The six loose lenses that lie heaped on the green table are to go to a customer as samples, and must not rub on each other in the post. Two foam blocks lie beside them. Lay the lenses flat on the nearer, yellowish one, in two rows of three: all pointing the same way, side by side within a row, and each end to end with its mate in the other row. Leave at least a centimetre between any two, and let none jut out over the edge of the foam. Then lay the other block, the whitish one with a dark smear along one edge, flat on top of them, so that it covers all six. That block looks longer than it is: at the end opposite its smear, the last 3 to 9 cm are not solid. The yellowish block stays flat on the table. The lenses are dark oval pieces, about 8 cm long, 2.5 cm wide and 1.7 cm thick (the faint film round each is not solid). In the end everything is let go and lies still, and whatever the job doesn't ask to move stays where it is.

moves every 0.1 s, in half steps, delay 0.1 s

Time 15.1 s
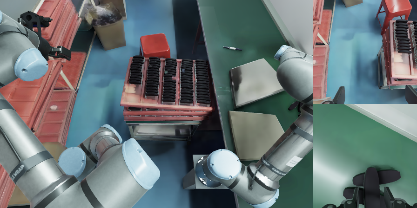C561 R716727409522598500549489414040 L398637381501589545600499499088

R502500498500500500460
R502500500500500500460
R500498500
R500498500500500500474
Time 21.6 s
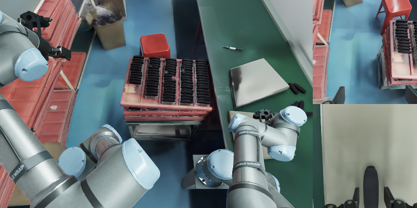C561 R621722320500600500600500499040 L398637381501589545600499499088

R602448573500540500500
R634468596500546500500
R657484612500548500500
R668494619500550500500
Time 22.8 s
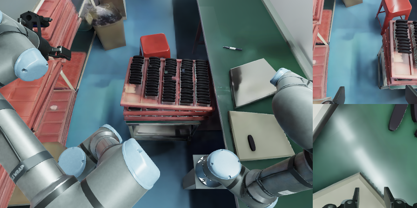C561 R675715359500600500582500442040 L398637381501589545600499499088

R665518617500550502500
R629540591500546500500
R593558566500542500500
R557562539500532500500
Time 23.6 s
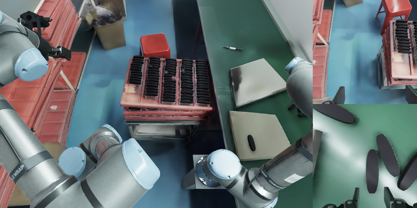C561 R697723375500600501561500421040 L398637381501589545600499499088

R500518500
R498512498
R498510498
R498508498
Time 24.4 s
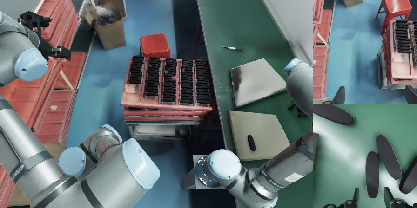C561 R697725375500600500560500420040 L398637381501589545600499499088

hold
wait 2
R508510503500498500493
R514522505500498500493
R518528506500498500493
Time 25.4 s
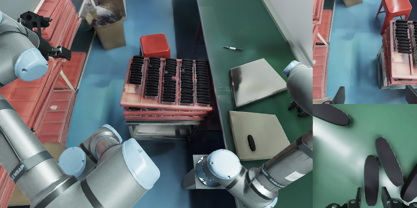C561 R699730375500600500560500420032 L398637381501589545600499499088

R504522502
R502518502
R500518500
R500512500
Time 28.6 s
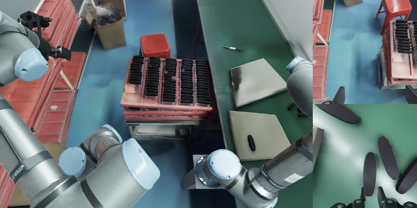C561 R694719374500600500571500429014 L398637381501589545600499499088

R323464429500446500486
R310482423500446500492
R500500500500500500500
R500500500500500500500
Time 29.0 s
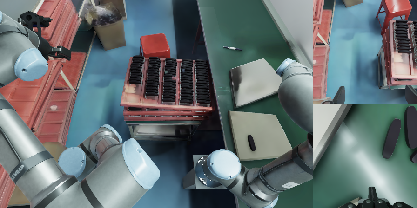C561 R677715367500600500583500444000 L398637381501589545600499499088

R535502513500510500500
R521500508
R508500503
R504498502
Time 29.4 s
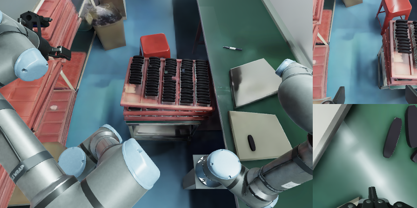C561 R679715367500600499582500442000 L398637381501589545600499499088

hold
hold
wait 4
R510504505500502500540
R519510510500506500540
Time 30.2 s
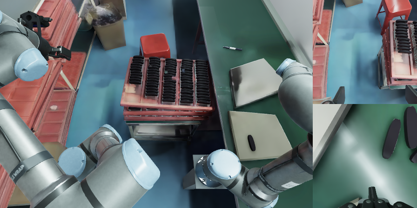C561 R679715368500600500581500442000 L398637381501589545600499499088

R546520520500516500540
R570530530500526500540
R591538540500532500526
R604544547500534500510
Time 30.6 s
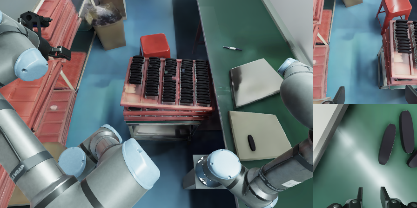C561 R685718370500600499577500436040 L398637381501589545600499499088

R595544542500534500500
R579540535500532500500
R554536523500526500500
R533532515500520498500
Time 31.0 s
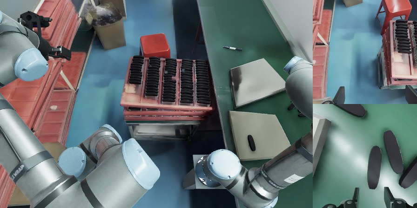C561 R695722375500600500568500427040 L398637381501589545600499499088

R517524508500514498500
R508520505500508498500
R504512502
R502508500
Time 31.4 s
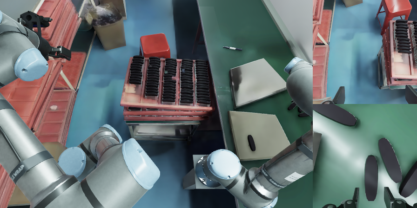C561 R698725376500600500563500422040 L398637381501589545600499499088

R500506500
R498504500
R498504498
hold
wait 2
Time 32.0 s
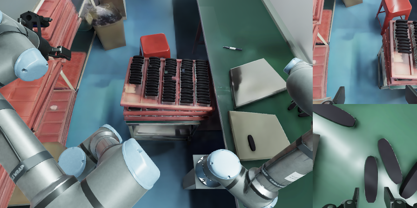C561 R698726376500600500563499422040 L398637381501589545600499499088

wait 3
R504512504502502500500
R508524505
R508532505502504502500
R508534505
R506532503
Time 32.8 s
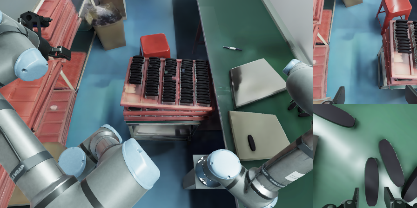C561 R699728376500600500562500422040 L398637381501589545600499499088

R504528502
R504524502
R502524500
R502520498
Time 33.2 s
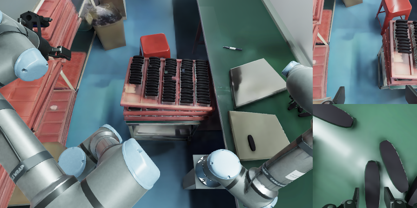C561 R699732377499600500562500421040 L398637381501589545600499499088

R500518498
R500512498
R500508498
R502504498
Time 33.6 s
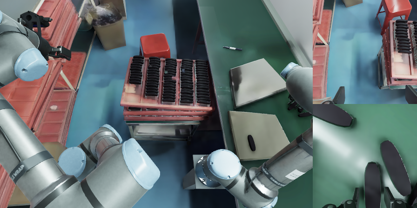C561 R699734377499600500562500421040 L398637381501589545600499499088

hold
hold
hold
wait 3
R500498502500500500460
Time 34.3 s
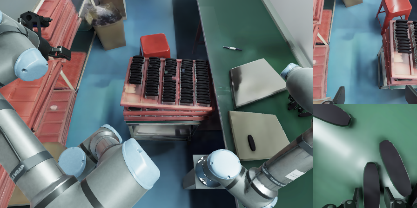C561 R699735376499600500561501421040 L398637381501589545600499499088

R500498502500500500460
R500500502500500500460
hold
R498500500500500500474
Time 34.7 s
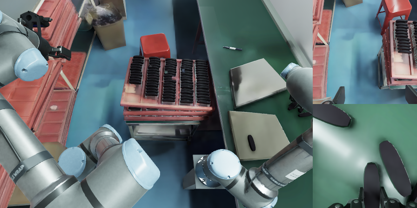C561 R699734377499600500561501421026 L398637381501589545600499499088

R498500500500500500475
R498500500500500500475
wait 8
R502488500
R502476500
R502440500500492500490
R502406502500484498490
R467388487500470498490
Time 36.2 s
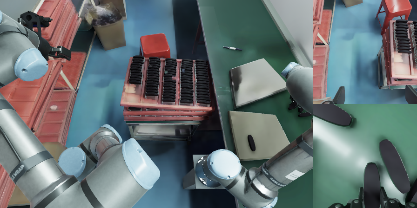C561 R699730376499600500563501422026 L398637381501589545600499499088

R432380472500456498490
R386408454500450500490
R349438437500446500490
R325466429500446500490
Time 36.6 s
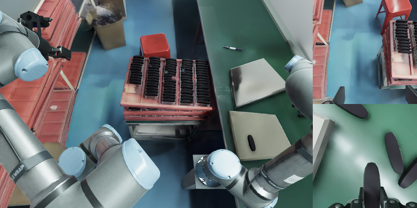C561 R690717373500600500575500434026 L398637381501589545600499499088

R312484422500446500490
R306494421500448500490
R304498419500448500490
R302500417500448500490
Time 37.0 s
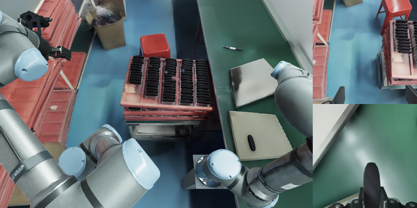C561 R670715365499600500587500450026 L398637381501589545600499499088

R302502417500448500490
R302502417500448500490
R302502417500446500490
R310514419500446500490
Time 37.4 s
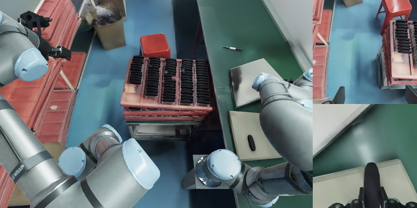C561 R643715354499600500596500473026 L398637381501589545600499499088

R318528422500448500490
R365550440500452500490
R409570458500458500490
R448568475500470500490
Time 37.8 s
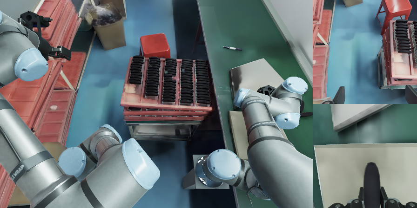C561 R623719346499600500600501494025 L398637381501589545600499499088

R475562488500480500490
R488546495500490500490
R494534497
R498520500
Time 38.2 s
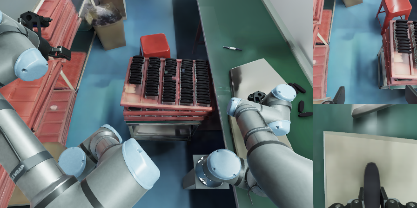C561 R620725344499600500600501501025 L398637381501589545600499499088

R498512500
R500506500
hold
hold
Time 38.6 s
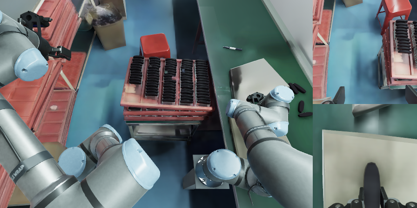C561 R620727344500600500600500502025 L398637381501589545600499499088

hold
hold
R500500500500498500515
R500500500500500500515
R500488500500500500515
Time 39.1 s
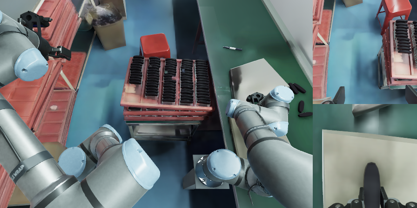C561 R620727344499600500600501502025 L398637381501589545600499499088

R500476500500500500515
R516448505500506500511
R531424513500512500500
R580430529500518500500
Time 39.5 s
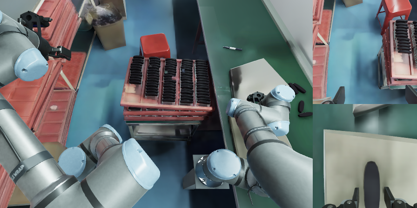C561 R620724344499600500600501501040 L398637381501589545600499499088

R625444543500522500500
R662464554500524500500
R685480562500526500500
R699490565500528500500
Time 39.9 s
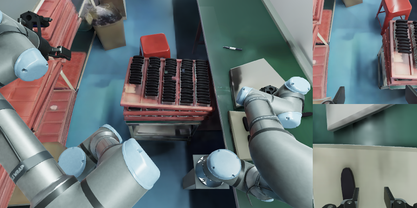C561 R632718349499600499600501493040 L398637381501589545600499499088

R705494568502528500500
R709496568502528498500
R711498568502528498500
R711498568500528500500
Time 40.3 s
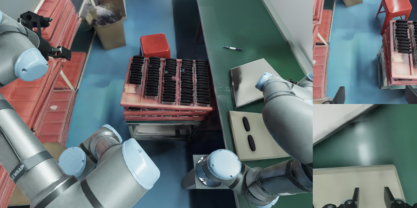C561 R659716358499600500598501480040 L398637381501589545600499499088

R711500566500528500500
R709500566500528500500
R709500566500528500500
R703506566500528500500
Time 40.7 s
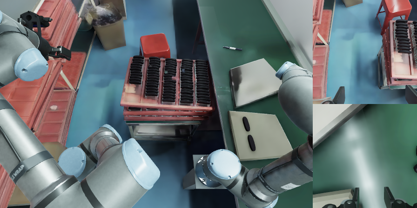C561 R681716365499600500596501471040 L398637381501589545600499499088

R697512563500528500500
R656532550500526500500
R615552536500524500500
R573556520500518500500
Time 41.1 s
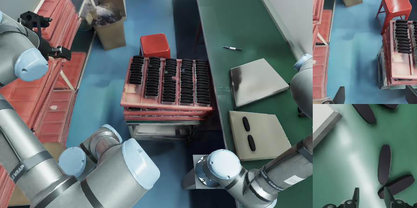C561 R706719373499600500591501459040 L398637381501589545600499499088

R541554512500514500500
R522540506500508500500
R510530503
R506518503
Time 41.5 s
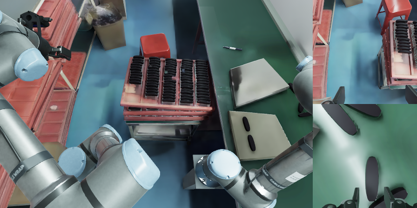C561 R711725375499600500589501454040 L398637381501589545600499499088

R504510502
R502504500
hold
hold
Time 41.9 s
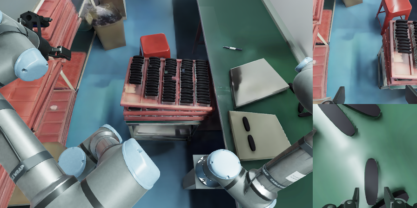C561 R711726375499600500589501454040 L398637381501589545600499499088

hold
R502512504
R503524508
R503530510
R503532510
R501530508
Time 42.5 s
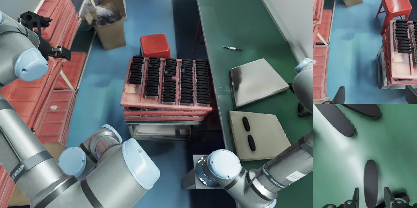C561 R712729375499600500589501454040 L398637381501589545600499499088

R501528506
R500526504
R498524502
R498522502
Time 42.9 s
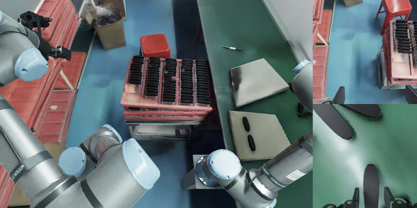C561 R712732376499600500589501454040 L398637381501589545600499499088

R498518502
R498514502
R496508502
R496506502
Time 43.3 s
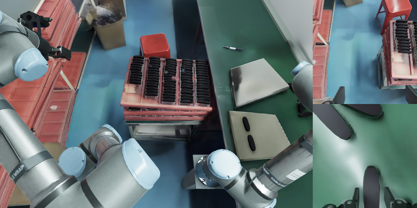C561 R712734376499600500589501454040 L398637381501589545600499499088

R496504502
hold
hold
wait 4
R502498498500500500460
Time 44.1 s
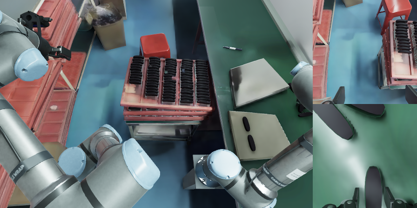C561 R711735376499600500589501454040 L398637381501589545600499499088

R502498498500500500460
R502498498500500500460
hold
R502498500500500500474
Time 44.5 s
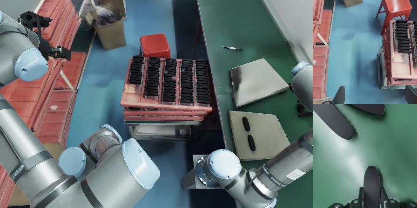C561 R711735376499600500589501454026 L398637381501589545600499499088

R502498500500500500474
R502498500500500500474
R500500500
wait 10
R500488500
R500476500
R500440500500496500490
R502406502500492498490
R473386482500484498490
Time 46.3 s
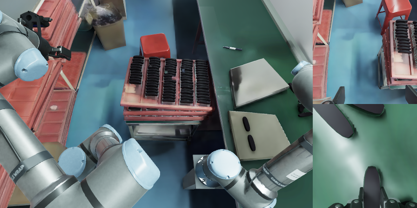C561 R711731376499600500589501454026 L398637381501589545600499499088

R445376461500478498490
R404402431500476498490
R372434407500474500490
R349462391500474500490
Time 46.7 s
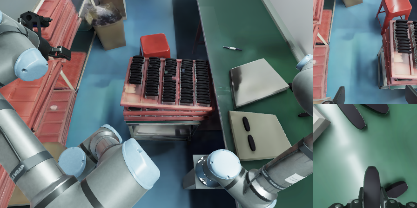C561 R704718371499600500593500462026 L398637381501589545600499499088

R337480384502474500490
R330490379502474500490
R328496377502474500490
R326498377500474500490
